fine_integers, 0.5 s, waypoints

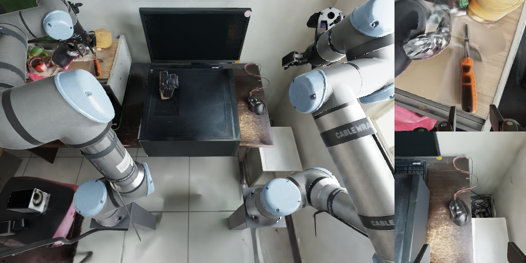R 379 -382 431, 49 -1 -87, -1 -100 1, 88. L 601 442 313, 19 7 -98, 35 -94 0, 43. Camera -143 -40 926, 49 0 -87, -1 -100 0
37857,-38219,43145,30323,-64,7944,8755,60069,44203,31284,-30403,-5423,-3180,4344

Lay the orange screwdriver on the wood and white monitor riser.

done
